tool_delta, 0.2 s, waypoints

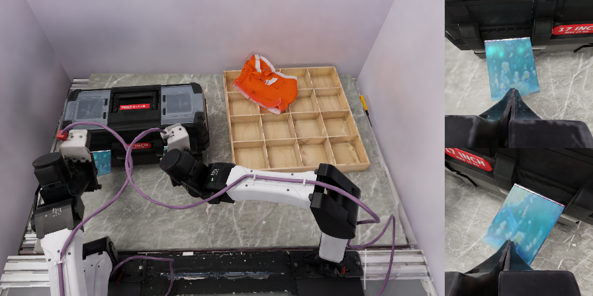R -119 791 424, -47 51 73, 85 5 52, 0. L -328 761 393, -3 52 86, 100 -1 3, 0. Camera 949, 2 85 52, 100 -2 0

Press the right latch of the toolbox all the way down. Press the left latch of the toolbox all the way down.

R467514532498505495500 L467497533499503502500
